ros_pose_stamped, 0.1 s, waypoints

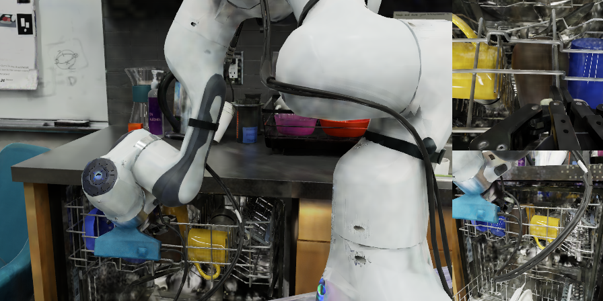R 606 157 -149, 66 -38 -64, 50 86 0, 5. Camera -431 353 294, 91 -34 -23, -35 -94 0
pose: {position: {x: 0.6062, y: 0.1568, z: -0.1487}, orientation: {x: 0.237, y: 0.875, z: -0.110, w: 0.407}}
gripper: {position: 0.0052}

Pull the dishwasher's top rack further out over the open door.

pose: {position: {x: 0.5534, y: 0.1885, z: -0.1486}, orientation: {x: 0.235, y: 0.878, z: -0.115, w: 0.401}}
gripper: {position: 0.0000}
